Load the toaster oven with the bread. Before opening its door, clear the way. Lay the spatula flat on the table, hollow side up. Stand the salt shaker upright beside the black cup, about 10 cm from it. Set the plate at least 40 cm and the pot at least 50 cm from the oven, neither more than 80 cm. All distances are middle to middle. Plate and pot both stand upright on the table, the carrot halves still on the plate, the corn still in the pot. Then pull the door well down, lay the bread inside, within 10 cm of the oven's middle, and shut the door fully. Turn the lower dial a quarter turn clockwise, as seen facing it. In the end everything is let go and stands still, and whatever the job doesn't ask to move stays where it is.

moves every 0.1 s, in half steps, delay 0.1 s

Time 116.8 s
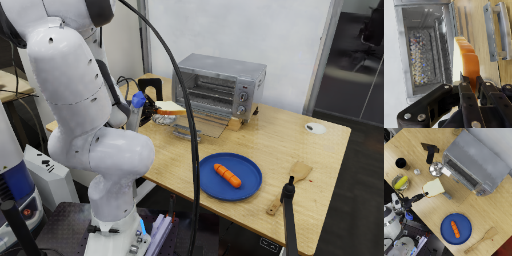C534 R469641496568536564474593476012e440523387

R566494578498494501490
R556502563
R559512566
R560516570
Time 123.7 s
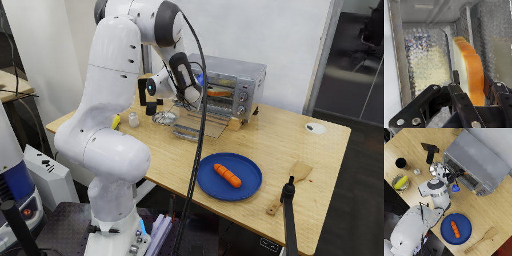C534 R519650551566537565474593474034e469541432

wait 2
R496500499
R495500497
R487500488
R480498480
R467496468
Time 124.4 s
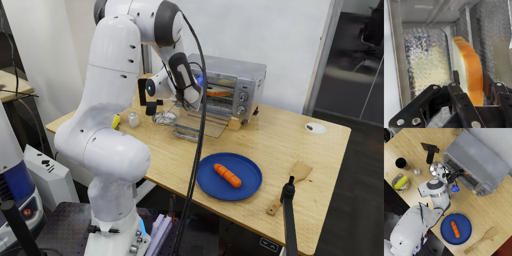C534 R519650550567537565474593474034e469541431

R455492459
R442486445
R438482438
R446482440
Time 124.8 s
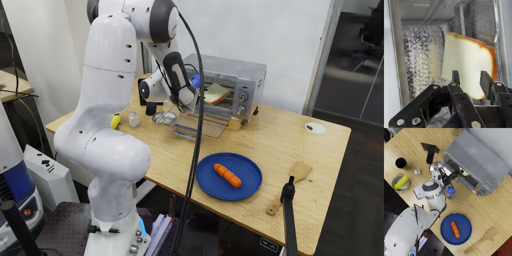C534 R512650545566536566475593474034e466538428

R455482444
R464484451
R470488459
R474490466
